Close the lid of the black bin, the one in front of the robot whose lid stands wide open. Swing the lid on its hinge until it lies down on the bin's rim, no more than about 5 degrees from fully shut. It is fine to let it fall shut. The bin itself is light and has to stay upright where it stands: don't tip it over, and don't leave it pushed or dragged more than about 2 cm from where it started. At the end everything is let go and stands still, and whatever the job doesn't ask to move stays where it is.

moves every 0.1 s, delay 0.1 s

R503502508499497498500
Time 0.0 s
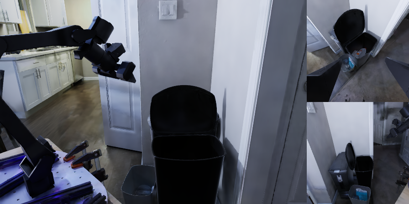C519 R471544440552564556573501432086

R506505515497495495500
R511510531495490490500
R516515543493486486500
R518519556492483482500
R519521562492482479500
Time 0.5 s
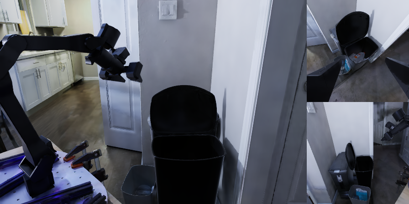C519 R478551457552561560583481448086

R518521566493483477500
R517521565493484476500
R514522564494485476500
R512521564495486475500
R509522564496487474500
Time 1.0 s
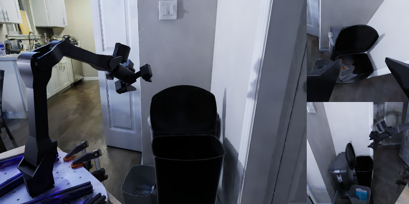C519 R487563489554547570579443477086

R508523564497488474500
R504521557498490476500
R502518550499492478500
R501514536500495484500
R499509524500497490500
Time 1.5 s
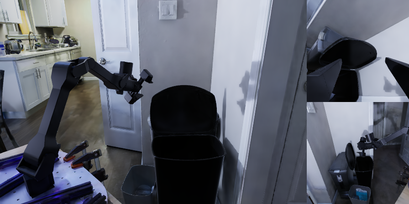C519 R489574516556528578554416492086

R500503511500499495500
R500501504
hold
hold
hold
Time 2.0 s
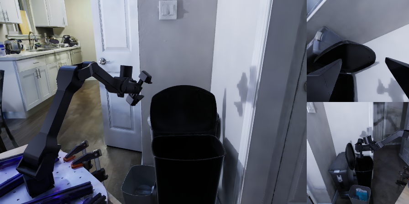C519 R489575518556526578550414492086

hold
R501507508500499498500
R501514516500498495500
R503523527500498490500
R502527534500497487500
R501525540503497485500
R500522542506497485500
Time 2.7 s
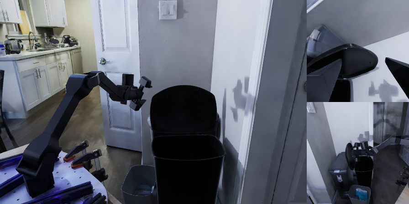C519 R491586532556516581536407494086

R498514538508498487500
R497506533509498489500
R502501523508499492500
R506499515507500495500
R513500503504502498500
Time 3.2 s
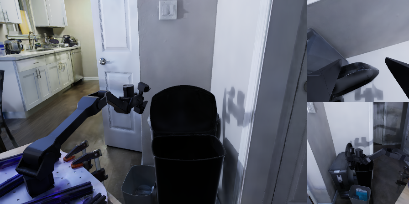C519 R492590547555496583519404482086

R517499495502503500500
R513500490498502501500
R505499488496501502500
R503499482494502502500
R504500476492502503500
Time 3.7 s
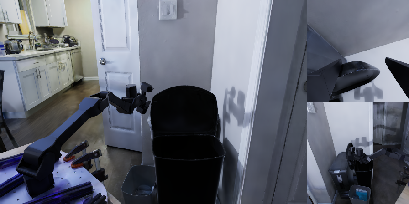C519 R495589542557499582521404484086

R505503470491503504500
R505503467492503504500
R505506465492503503500
R505509463492503503500
R499510466492502503500
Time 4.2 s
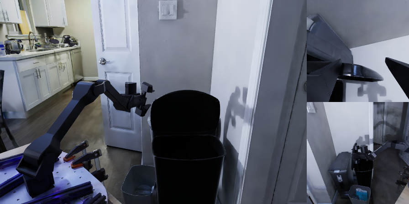C519 R496591526560514579527404497086

R493512471492501504500
R490508478494501503500
R489505484496500502500
R494501492
R498501498
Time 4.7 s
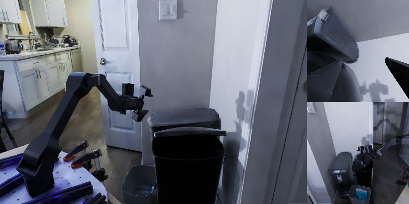C519 R493594515561524576530405505086

hold
hold
hold
R498500495498500501500
R495499489497499502500
R489494478494499503500
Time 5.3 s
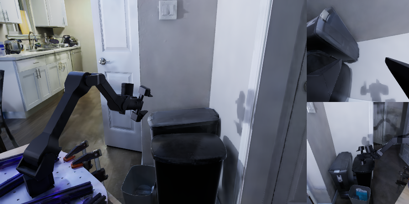C519 R492594513560526575531405508086

R484489470493500503500
R482483468493500503500
R482479469495499502500
R488481478497499501500
R493486486
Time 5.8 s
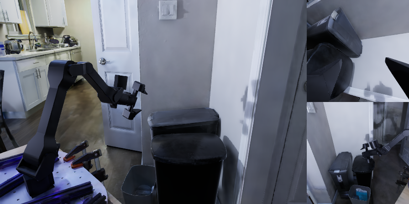C519 R484585499558535573535408516086

R497494494
R499499497
hold
hold
hold
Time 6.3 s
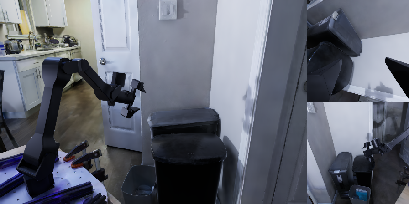C519 R483584498558536573536408517086

hold
hold
hold
hold
hold
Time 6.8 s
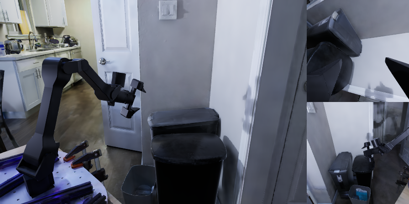C519 R483583498558536573535408517086

hold
hold
hold
hold
hold
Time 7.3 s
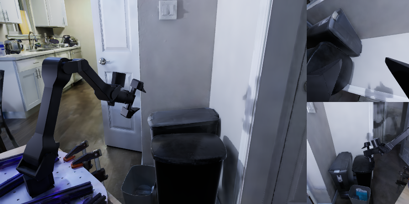C519 R483583498558536573535408517086

done
